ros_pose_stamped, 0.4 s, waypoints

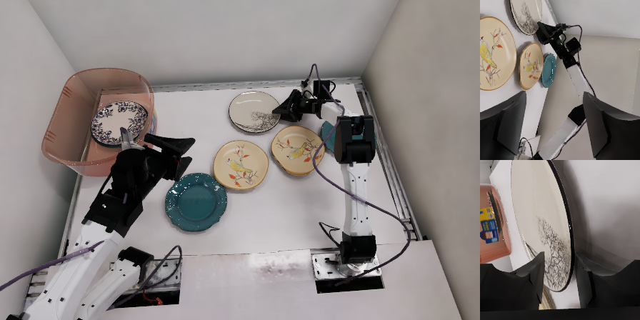R 585 -167 28, 46 75 -47, -7 -50 -86, 32. L 267 147 291, 86 -39 -34, 26 -26 93, 63. Camera -133 32 940, 49 -3 -87, -6 -100 0
right_pose: {position: {x: 0.5850, y: -0.1671, z: 0.0280}, orientation: {x: -0.846, y: 0.146, z: -0.191, w: 0.476}}
right_gripper: {position: 0.0321}
left_pose: {position: {x: 0.2671, y: 0.1472, z: 0.2907}, orientation: {x: 0.716, y: 0.398, z: 0.342, w: 0.460}}
left_gripper: {position: 0.0631}

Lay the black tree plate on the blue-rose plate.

right_pose: {position: {x: 0.5893, y: -0.1689, z: 0.0236}, orientation: {x: -0.848, y: 0.160, z: -0.196, w: 0.466}}
right_gripper: {position: 0.0317}
left_pose: {position: {x: 0.2670, y: 0.1470, z: 0.2908}, orientation: {x: 0.716, y: 0.398, z: 0.342, w: 0.460}}
left_gripper: {position: 0.0638}
